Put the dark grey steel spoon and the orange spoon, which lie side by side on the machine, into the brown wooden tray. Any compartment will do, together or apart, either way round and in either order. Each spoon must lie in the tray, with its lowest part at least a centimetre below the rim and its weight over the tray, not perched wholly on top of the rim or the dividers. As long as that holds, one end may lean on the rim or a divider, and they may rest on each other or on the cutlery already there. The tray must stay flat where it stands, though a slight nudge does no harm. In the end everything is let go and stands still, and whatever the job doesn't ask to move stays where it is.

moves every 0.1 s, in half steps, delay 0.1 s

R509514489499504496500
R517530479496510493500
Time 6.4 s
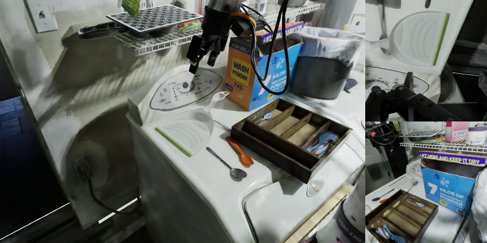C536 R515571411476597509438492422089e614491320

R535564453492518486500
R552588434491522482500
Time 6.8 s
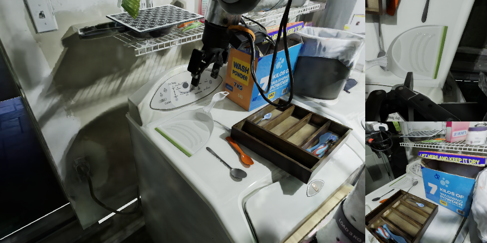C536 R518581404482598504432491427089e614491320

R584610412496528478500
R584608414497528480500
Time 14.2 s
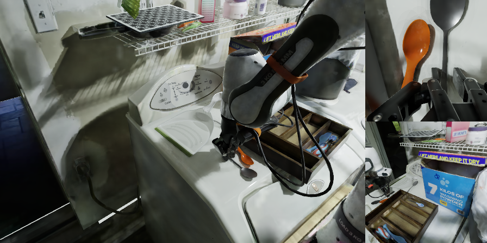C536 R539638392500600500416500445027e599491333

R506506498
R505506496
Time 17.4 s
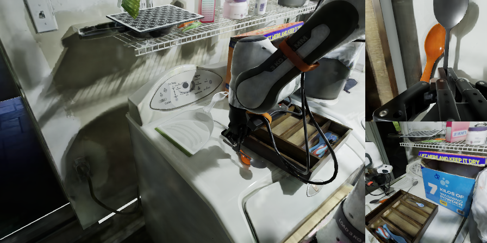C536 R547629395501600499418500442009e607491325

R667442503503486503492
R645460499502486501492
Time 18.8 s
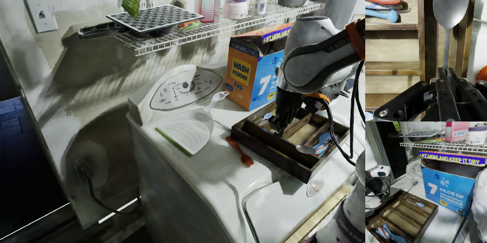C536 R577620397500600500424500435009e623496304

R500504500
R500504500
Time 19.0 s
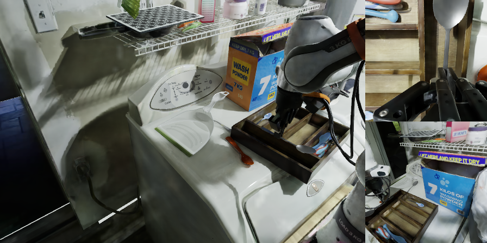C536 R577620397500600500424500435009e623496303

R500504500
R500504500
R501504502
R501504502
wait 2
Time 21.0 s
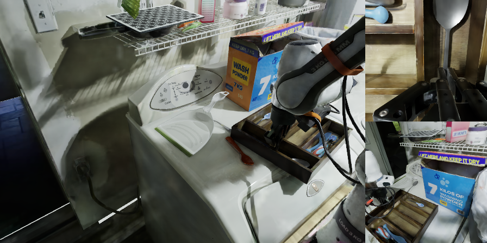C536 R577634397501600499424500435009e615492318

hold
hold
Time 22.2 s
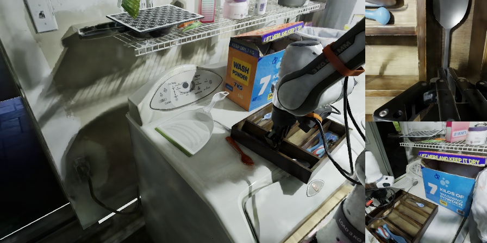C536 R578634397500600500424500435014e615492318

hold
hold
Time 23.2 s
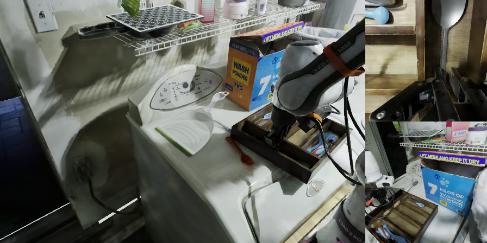C536 R577634397500600500424500435017e616492317

R500442500
R459408509503510495500
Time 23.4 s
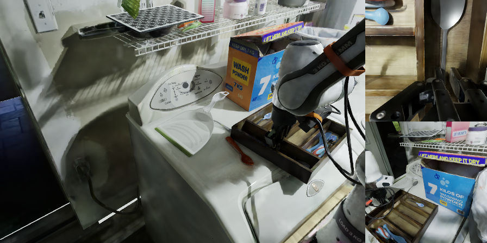C536 R577633396501600499424500435017e616492316

R417386517508520492500
R363408523512536484500
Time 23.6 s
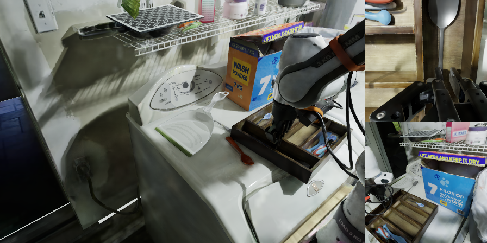C536 R576627397502600500422501437017e618493312

R328442525514548477500
R330480522510552476500
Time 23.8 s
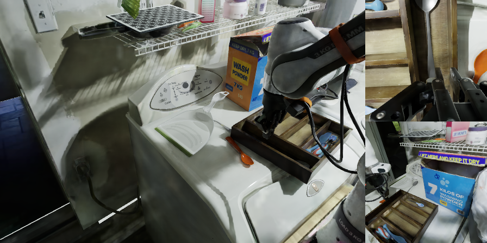C536 R567619399506600505417508445017e618493309

R342508521506550476500
R392522522499534482500
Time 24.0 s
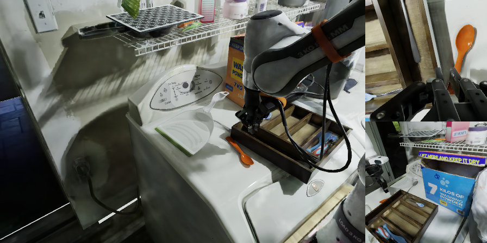C536 R555615399513599510411516457017e613492312

R436526522495520489500
R468522519492510494500
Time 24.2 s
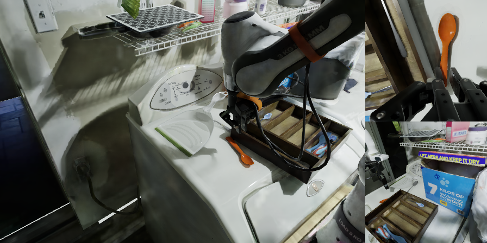C536 R547616399518598510408520465017e607491318

R486514516495506497500
R491508511
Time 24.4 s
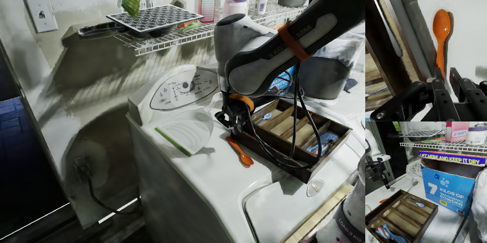C536 R545617400519598508408520468017e605491322

R492506508
R491506507
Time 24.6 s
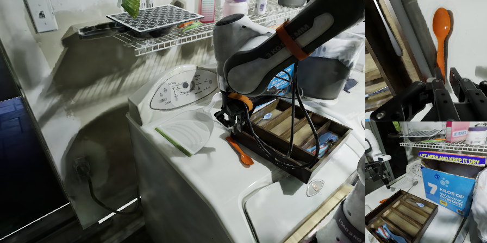C536 R545617401519598508407521469017e604491322

R493506504
R494506502
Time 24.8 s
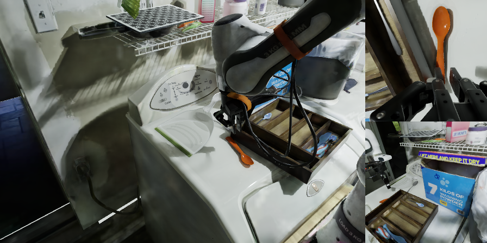C536 R545618402519598508407521469017e603491323

R498504499
hold
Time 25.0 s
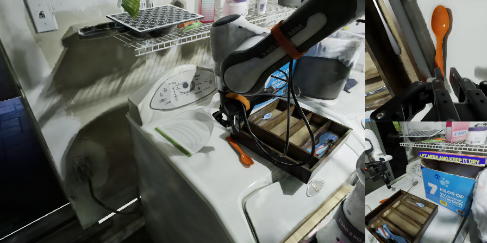C536 R544618402520598507407521468017e602491324

hold
hold
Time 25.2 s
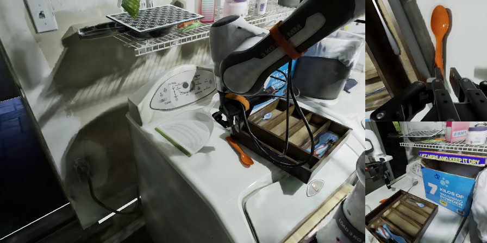C536 R544618402520598507408521468017e602491325

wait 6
R509514493500498500511
R515532486500498500511
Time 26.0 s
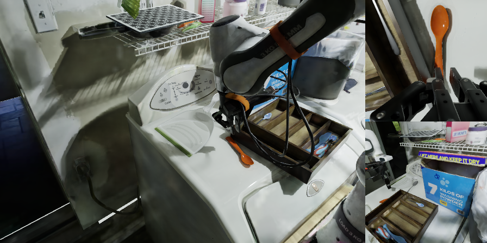C536 R544618402520598507408521468018e602491325

R524562481500498500509
R530586479
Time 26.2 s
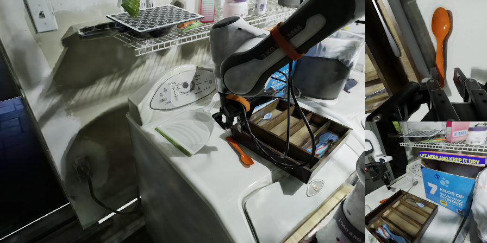C536 R545620401520598506408521468029e602491325

R528594488
R521592494
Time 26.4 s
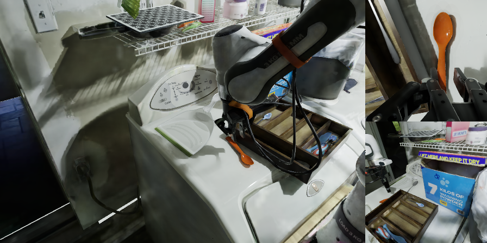C536 R547625399521598507408522468028e601491326

R513572501
R505556503
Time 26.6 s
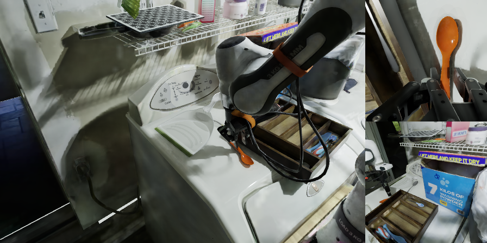C536 R550631399521598507408522468028e600491329

R499536502
R496524501
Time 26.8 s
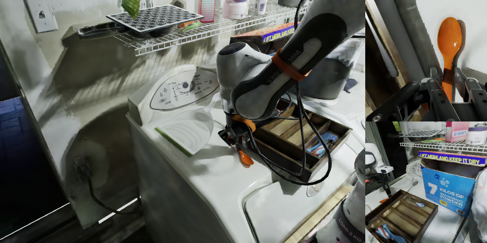C536 R550634399521598506408522468028e598491332

R496516501
R496512501
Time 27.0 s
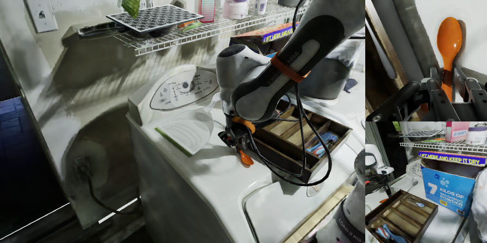C536 R550635399521598506408522468028e598491333

R496510501
R498510501
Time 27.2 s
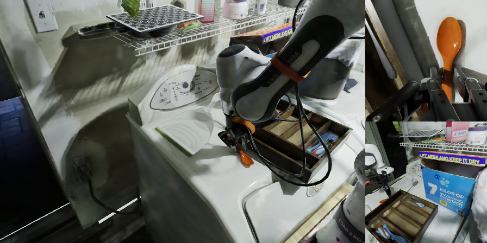C536 R550635399521598506408522468028e598491333

R500510500
R502510499
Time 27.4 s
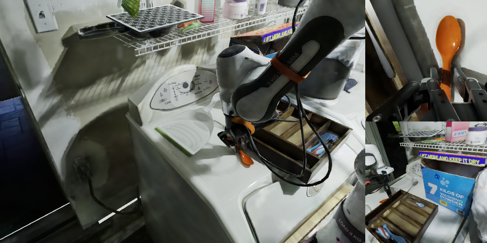C536 R550636399520598507408521468028e598491333

R502506499
hold
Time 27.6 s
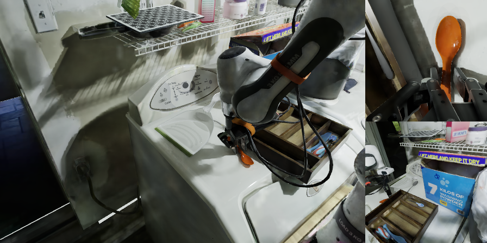C536 R550636399520598507408521467028e598491334

hold
hold
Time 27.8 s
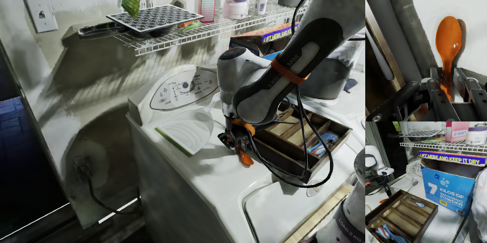C536 R550637399520598507408521467028e597492334

hold
R500498500500500500472
R500498500500500500472
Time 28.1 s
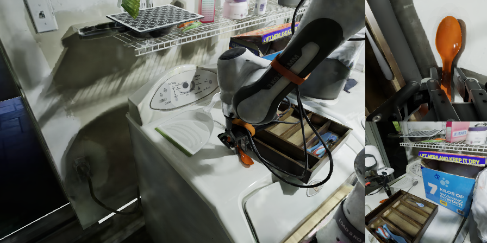C536 R550637399520598507408521467027e597492334

R500498500500500500475
R500498500500500500486
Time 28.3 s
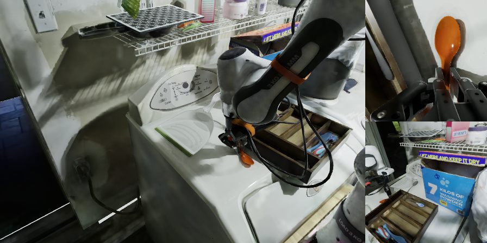C536 R550637399520598507408521467014e597492334

R500498500500500500489
R500498500500500500489
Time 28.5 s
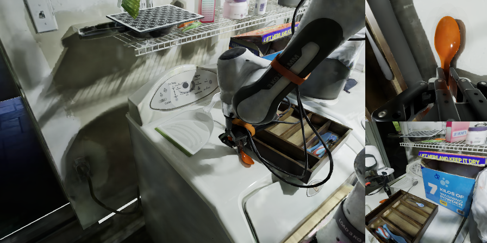C536 R550637399520598507408521467012e597492334

R496474499500500500489
R489448497
R498402499499494502490
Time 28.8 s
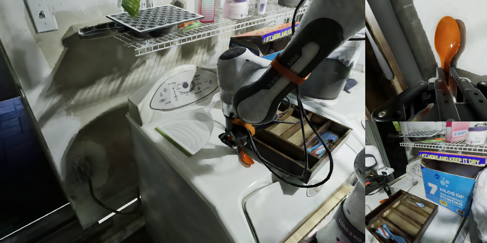C536 R550636399520598507408521468012e598491333

R505362496495488505490
R557380511490468515490
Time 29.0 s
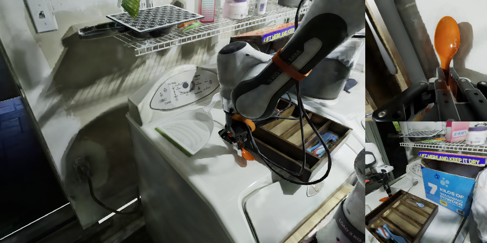C536 R550631400520598508408521467012e600491329

R606412522484450525490
R627456523479442531490
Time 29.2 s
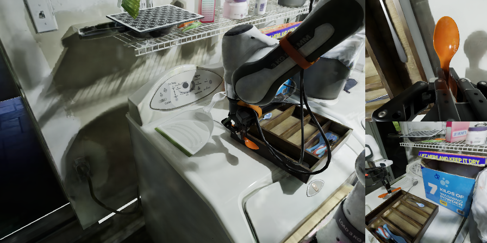C536 R553622403516598508410518460012e605491322

R622488512478440531490
R570502497484456525490
